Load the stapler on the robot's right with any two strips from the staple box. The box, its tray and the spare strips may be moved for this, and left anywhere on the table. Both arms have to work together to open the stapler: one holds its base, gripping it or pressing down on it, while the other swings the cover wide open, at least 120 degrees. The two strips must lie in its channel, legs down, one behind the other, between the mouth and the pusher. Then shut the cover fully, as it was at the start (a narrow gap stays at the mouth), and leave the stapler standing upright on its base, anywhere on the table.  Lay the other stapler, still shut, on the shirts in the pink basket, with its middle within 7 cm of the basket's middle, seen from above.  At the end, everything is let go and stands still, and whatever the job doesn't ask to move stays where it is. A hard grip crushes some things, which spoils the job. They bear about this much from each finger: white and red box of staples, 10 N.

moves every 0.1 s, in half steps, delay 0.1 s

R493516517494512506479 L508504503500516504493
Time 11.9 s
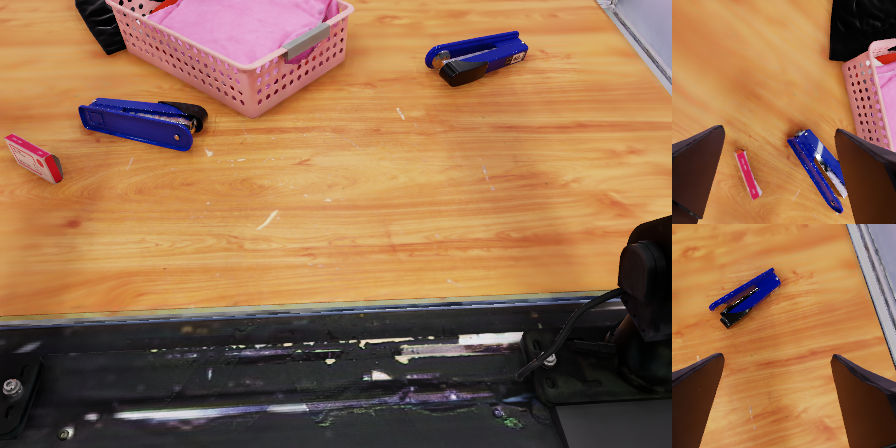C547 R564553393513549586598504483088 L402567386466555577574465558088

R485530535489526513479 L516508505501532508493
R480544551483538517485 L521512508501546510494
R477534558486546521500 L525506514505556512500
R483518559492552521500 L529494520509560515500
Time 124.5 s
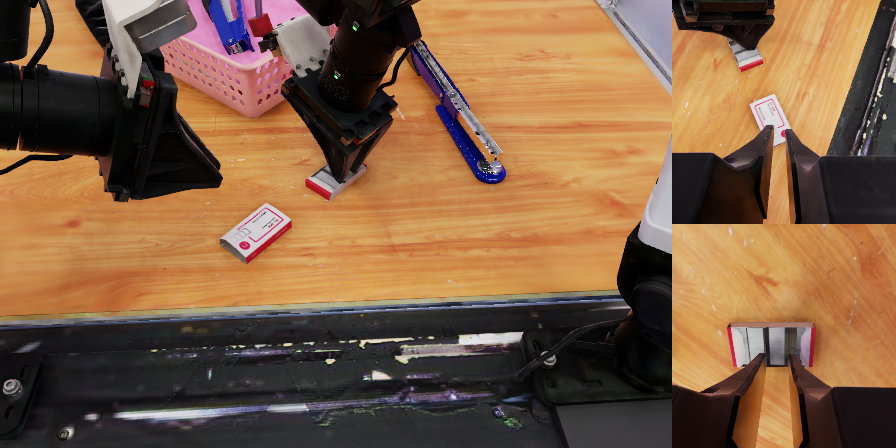C547 R501606370472593523566501576019 L474579341580544540545499411008

R491472511508498505500
R493482508506498504500
R496492506
hold
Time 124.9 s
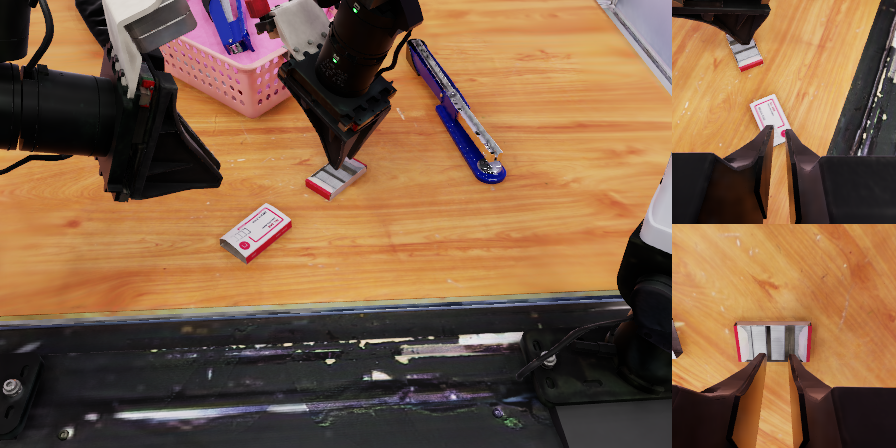C547 R499602371469592526566501576019 L474579341580544540545499411008

R500504502
R500504502
R500504502
hold
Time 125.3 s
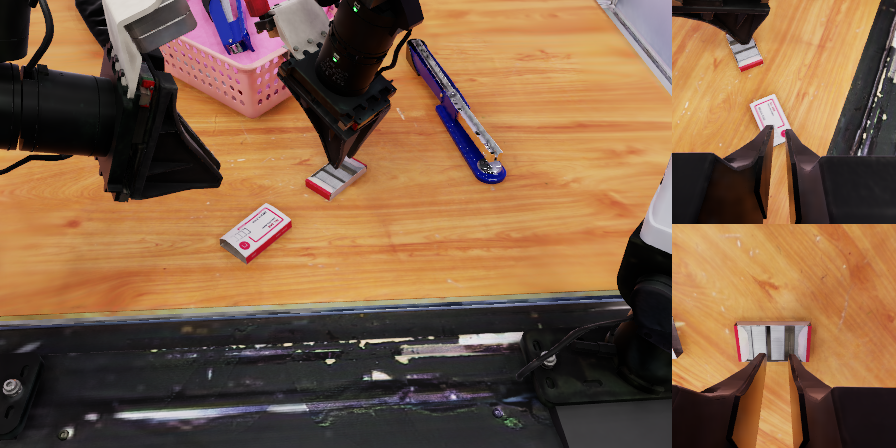C547 R499602371469592526565501576019 L474579341580544540545499411008

hold
hold
hold
hold
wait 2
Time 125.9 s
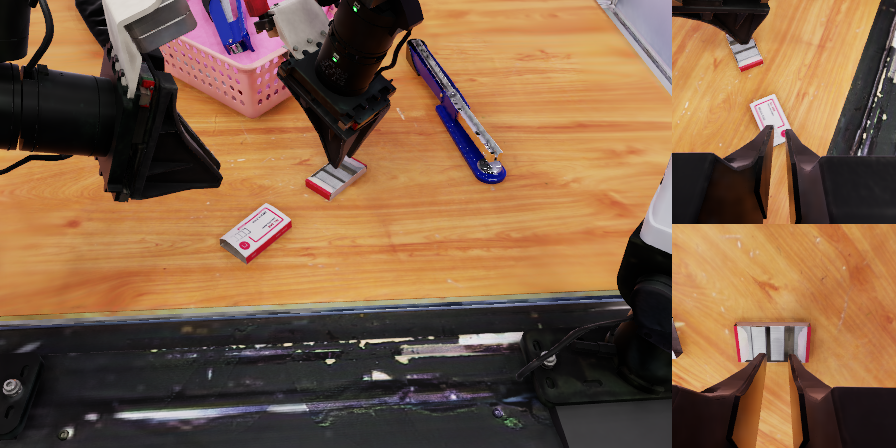C547 R499602371469592526565500576019 L474579341580544540545499411008

hold
R500504498
R502504498
R502514498
R502520498
R502526498
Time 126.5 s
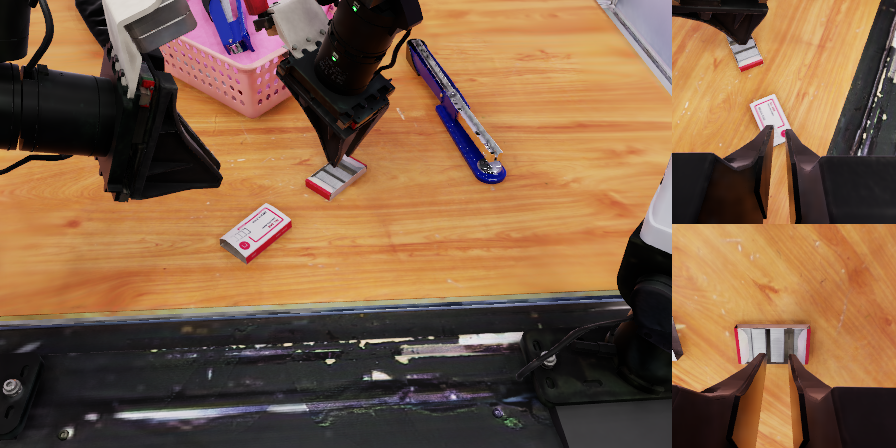C547 R499602372468591527565500576019 L474579341580544540545499411008

R504532494
R509536493
R509532493
R507530492
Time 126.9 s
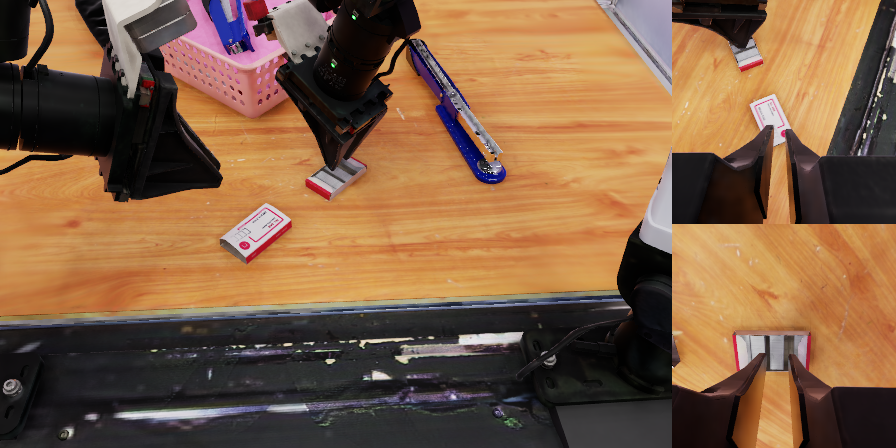C547 R498604372468591527565500576019 L474579341580544540545499411008

R506530494
R506528494
R507524492
R507520492
